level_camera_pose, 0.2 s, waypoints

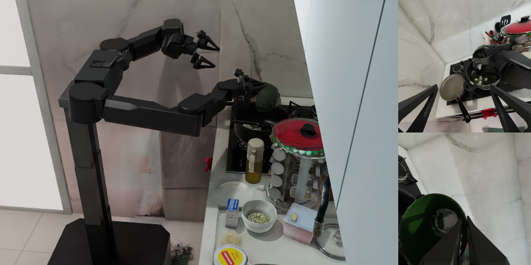R 264 898 1647, 99 -8 12, -4 -95 -32, 9. L 66 832 1777, 93 35 -10, -21 31 -92, 99. Camera 1206, 0 56 83, 100 0 0
R566724662599492512496405468009 L516708694593535490479531408099

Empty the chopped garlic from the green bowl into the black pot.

R561724656600501508504410456000
